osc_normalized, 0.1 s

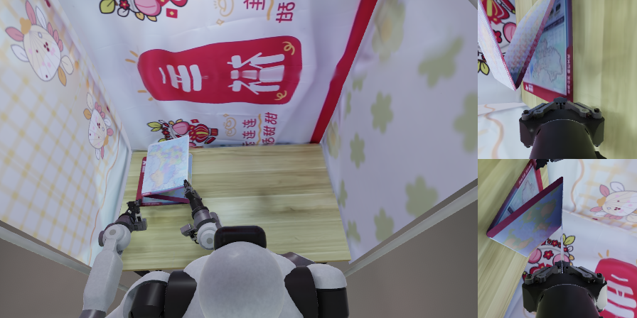R 496 215 160, 90 41 -15, 0 34 94, 2. L 485 450 7, 80 1 -61, -60 -1 -80, 0. Camera -85 5 1203, 55 -2 -84, -4 -100 0

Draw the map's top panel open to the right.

[0.002, -0.082, 0.117, -0.005, -0.003, 0.004, 1.00, 0.000, 0.000, 0.000, 0.000, 0.000, 0.000, 1.00]
